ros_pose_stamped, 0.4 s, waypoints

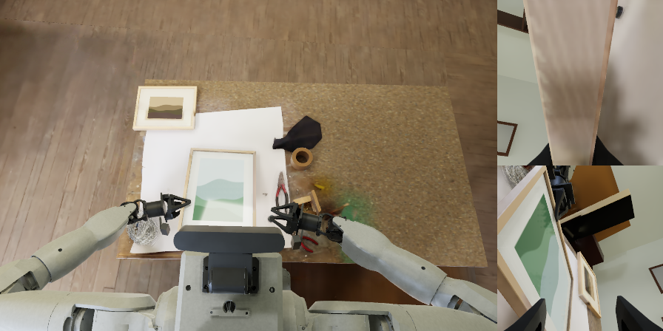R 314 -109 198, 20 98 -8, 44 -1 90, 49. L 363 200 104, 23 -97 -11, -32 3 -95, 16. Camera 75 -28 1284, 35 1 -94, 4 -100 0
right_pose: {position: {x: 0.3142, y: -0.1091, z: 0.1983}, orientation: {x: -0.235, y: -0.697, z: -0.672, w: 0.081}}
right_gripper: {position: 0.0490}
left_pose: {position: {x: 0.3626, y: 0.2002, z: 0.1044}, orientation: {x: 0.200, y: -0.717, z: 0.668, w: 0.028}}
left_gripper: {position: 0.0165}

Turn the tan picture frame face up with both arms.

right_pose: {position: {x: 0.2873, y: -0.1631, z: 0.1699}, orientation: {x: -0.376, y: -0.685, z: -0.616, w: 0.105}}
right_gripper: {position: 0.0553}
left_pose: {position: {x: 0.3458, y: 0.1950, z: 0.0768}, orientation: {x: 0.120, y: -0.762, z: 0.634, w: -0.053}}
left_gripper: {position: 0.0000}
